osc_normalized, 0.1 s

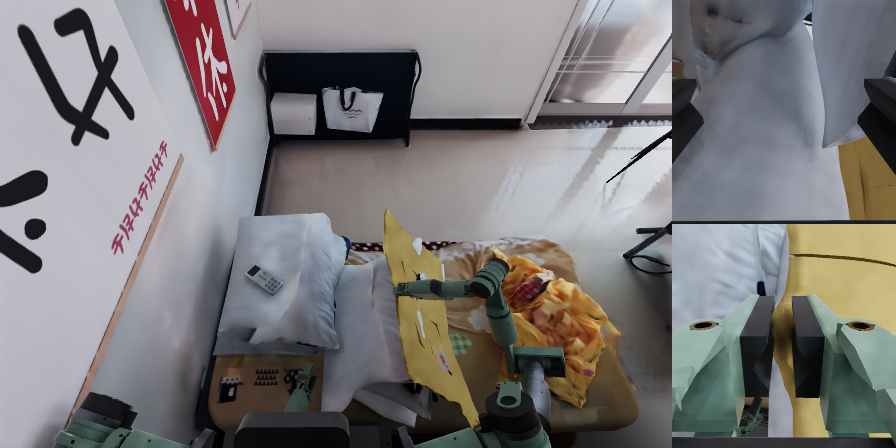R 491 -275 573, 42 46 -78, -2 -86 -51, 8. L 343 21 262, 93 -33 -18, 23 12 97, 72. Camera -109 -61 1609, 65 0 -76, 0 -100 0

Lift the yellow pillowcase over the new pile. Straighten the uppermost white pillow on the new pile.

[0.000, 0.000, 0.000, 0.000, 0.000, 0.000, 1.00, 0.018, 0.010, -0.073, -0.089, 0.043, 0.019, -1.00]
